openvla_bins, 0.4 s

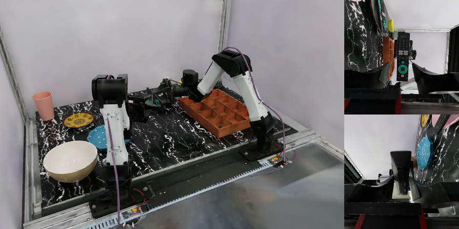R -76 -79 1214, -97 13 -22, 0 86 52, 44. L -107 -48 1169, 30 -48 83, -1 -87 -50, 67. Camera 705, 0 -86 -51

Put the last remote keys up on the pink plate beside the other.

128 128 128 128 128 128 86 131 126 129 129 128 127 204
